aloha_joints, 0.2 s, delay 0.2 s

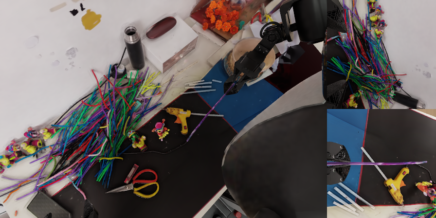R joints 7 -87 29 -146 -17 34 38, 196 -183 102, -4 45 -89, 100 9 0, 3. L joints 33 9 60 -140 0 45 -78, 264 446 223, 73 -31 -61, -39 -92 -1, 92. Camera 159 195 754, 23 -21 -95, -68 -73 0
[0.583, 0.157, 1.055, -2.450, -0.002, 0.790, -1.353, 1.00, 0.127, -1.514, 0.513, -2.548, -0.301, 0.586, 0.666, 0.03]

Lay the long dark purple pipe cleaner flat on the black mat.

[0.583, 0.157, 1.055, -2.450, -0.002, 0.790, -1.353, 1.00, 0.139, -1.178, 0.788, -2.569, 0.119, 0.703, 0.766, 0.00]
